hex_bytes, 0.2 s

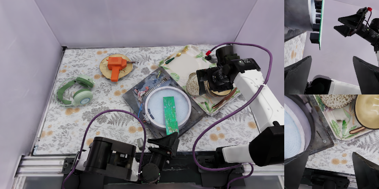R 289 667 417, -7 91 40, 99 1 16, 84. L 121 720 217, 40 -1 92, -22 -97 8, 79. Camera 847, -2 86 51, 100 2 0

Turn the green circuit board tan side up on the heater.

80080080080080080000F8038077FE7FA8017F50FE
